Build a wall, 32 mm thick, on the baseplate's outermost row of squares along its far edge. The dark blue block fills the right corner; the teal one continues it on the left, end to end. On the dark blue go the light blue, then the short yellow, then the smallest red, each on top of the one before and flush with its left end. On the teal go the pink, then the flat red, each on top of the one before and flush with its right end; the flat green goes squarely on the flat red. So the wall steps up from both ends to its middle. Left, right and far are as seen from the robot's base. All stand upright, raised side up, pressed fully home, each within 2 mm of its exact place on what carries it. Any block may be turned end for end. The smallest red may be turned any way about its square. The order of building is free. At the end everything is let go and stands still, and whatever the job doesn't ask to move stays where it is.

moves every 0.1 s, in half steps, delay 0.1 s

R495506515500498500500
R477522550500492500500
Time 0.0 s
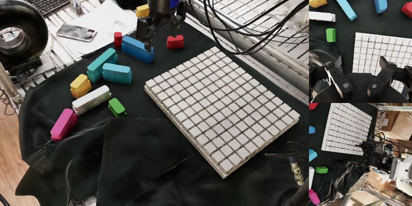C553 R504625394498600499425498434087

R454548605502484499500
R432582662502474499500
R415618706501466497500
R431602671501472497500
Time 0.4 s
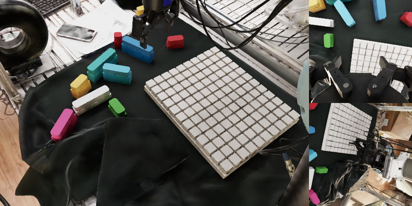C553 R500630404499600499429498430087

R426626681501470497500
R428640676502470499500
R434646669502470499500
R445628640502476499500
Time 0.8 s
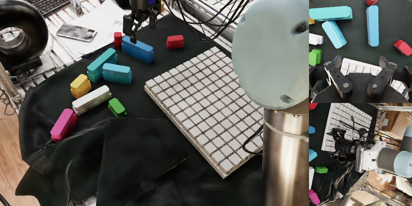C553 R491645426500600499438499421087

R464592597502482499500
R478558559502490499500
R490530533
R495514517
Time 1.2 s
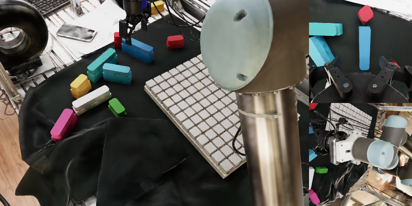C553 R485657439500600499445499416087

R499506509
R500502506
R501502504
hold
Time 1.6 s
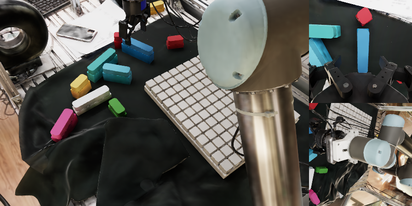C553 R485659441500600500446500416087

hold
hold
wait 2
R503508501500500500479
R508516504500500500479
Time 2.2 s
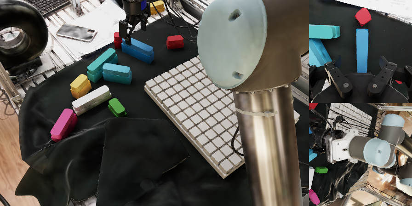C553 R485659441500600500446500416087

R506516506500500500479
R506522504
R503526503500500500485
R503530501
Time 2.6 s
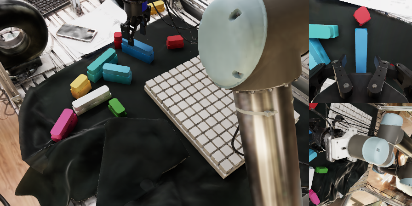C553 R486661441500600500446500416067

R501530502
R500530500
R500528500
R500526500
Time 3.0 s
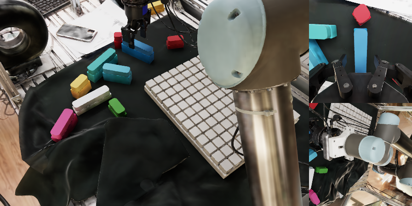C553 R486664442500600500446500416066

R500524500
R500520500
R500518500
R500518500
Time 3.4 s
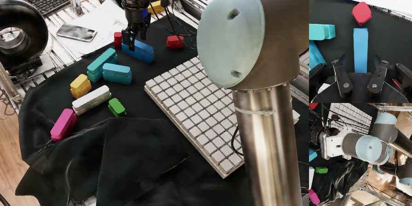C553 R486667442500600500446500416066

R500516500
R500514500
R500514500
R500512500
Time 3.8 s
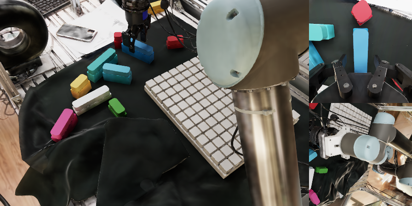C553 R486668442500600500446500416066

R500512500
R500510500
R500510500
R500510500
